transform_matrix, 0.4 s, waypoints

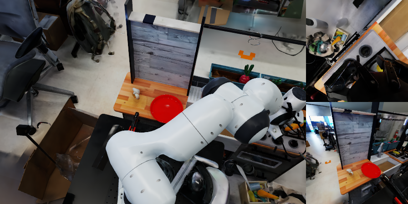R 512 -482 76, 0 1 -100, 69 73 1, 51. Camera -185 -96 1265, 50 15 -85, 29 -96 0
matrix: -0.726 0.688 0.002 0.512 0.688 0.726 0.008 -0.482 0.004 0.008 -1.000 0.076; gripper: 0.051

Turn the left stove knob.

matrix: -0.727 0.686 -0.003 0.512 0.686 0.727 0.006 -0.481 0.006 0.002 -1.000 0.028
